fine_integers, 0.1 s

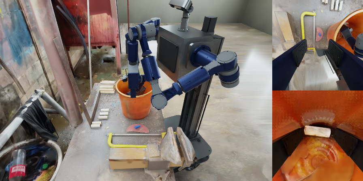R 298 -118 28, 18 -37 -91, -90 -44 0, 74. L 369 174 350, -4 -14 -99, -30 -94 14, 50. Camera 582 817 820, -28 -78 -56, -94 34 0
29772,-11773,2821,24298,-15234,5236,7354,36883,17448,34991,29643,-4542,-292,4971

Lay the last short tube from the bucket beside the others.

29874,-12037,2034,24353,-15152,5206,6831,36761,17053,34958,29660,-4535,-334,4943
